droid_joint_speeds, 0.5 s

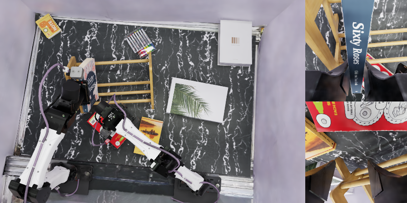R joints 56 135 123 -79 5 -86, 292 46 72, 6 -7 -100, 61 79 -1, 61. L joints -14 83 76 -43 -9 -14, 363 229 203, 66 -1 -75, 4 -100 4, 22. Camera 212 -69 1231, 13 1 -99, 8 -100 0

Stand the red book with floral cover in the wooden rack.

[0.00, 0.00, 0.00, 0.00, 0.00, 0.00, 0.34, 0.01, 0.01, 0.00, 0.01, 0.00, 0.01, 1.00]
